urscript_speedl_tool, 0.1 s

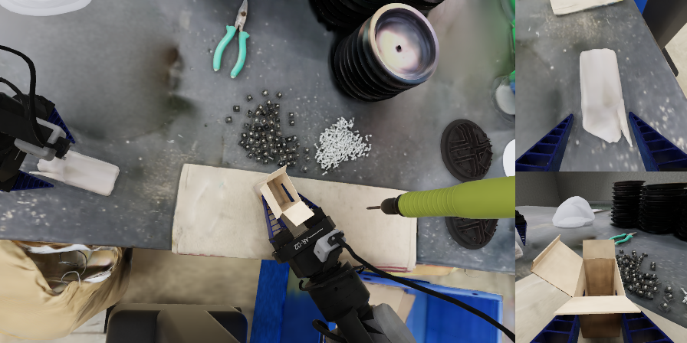R 265 659 62, -51 14 85, 86 0 51, 42. L -89 682 103, 60 76 -23, -35 0 -94, 74. Camera 698, 33 93 14, 94 -33 0

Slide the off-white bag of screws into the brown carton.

speedl(in_tool([0.000, 0.000, 0.000, 0.00, 0.00, 0.00]), a=5) # right
rq_move(164) # right
speedl(in_tool([0.000, 0.000, 0.000, 0.00, 0.00, 0.00]), a=5) # left
rq_move(72) # left
